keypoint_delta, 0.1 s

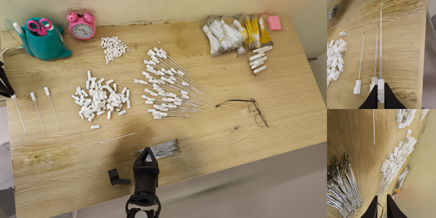R 124 708 64, 14 51 85, -20 -83 52, 11. L -285 725 226, 67 57 -48, -74 59 -33, 8. Camera 776, 23 94 27, 97 -24 0

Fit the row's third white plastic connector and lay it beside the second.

R500500500501504498499496502 L499501501506496502494505497
